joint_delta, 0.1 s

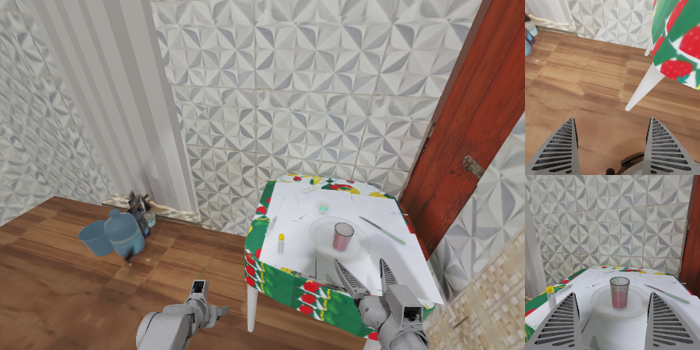R joints -105 -7 1 -127 6 8 -3, 420 -248 157, 98 0 -17, 0 -100 0, 119. L joints 67 0 0 -102 0 54 -1, 442 218 -152, 51 -2 -86, -1 -100 2, 119. Base. Camera 47 23 692, 84 1 -54, 0 -100 0

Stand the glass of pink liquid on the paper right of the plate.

B510499510
